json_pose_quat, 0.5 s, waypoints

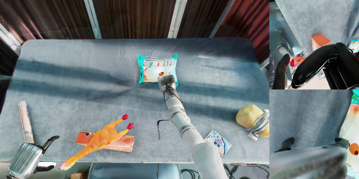R 618 -183 18, 1 0 -100, 99 17 1, 105, tips -1 69 139, -7 160 142, -16 79 91, -33 80 77, -49 79 65. L 301 295 151, 31 -52 -80, 86 -20 47, 104, tips -9 66 144, -5 158 149, 11 78 90, 26 80 78, 42 87 67. Camera 188 -36 863, 47 1 -88, -3 -100 -3
{"right": {"position": [0.618, -0.183, 0.018], "rotation": [0.005, 0.644, 0.765, 0.003], "gripper": 0.105, "thumb": [-0.001, 0.069, 0.139], "index": [-0.007, 0.160, 0.142], "middle": [-0.016, 0.079, 0.091], "ring": [-0.033, 0.080, 0.077], "little": [-0.049, 0.079, 0.065]}, "left": {"position": [0.301, 0.295, 0.151], "rotation": [0.318, 0.774, 0.548, -0.024], "gripper": 0.104, "thumb": [-0.009, 0.066, 0.144], "index": [-0.005, 0.158, 0.149], "middle": [0.011, 0.078, 0.090], "ring": [0.026, 0.080, 0.078], "little": [0.042, 0.087, 0.067]}}

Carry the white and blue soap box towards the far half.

{"right": {"position": [0.593, -0.182, 0.035], "rotation": [-0.003, 0.671, 0.741, 0.007]}}
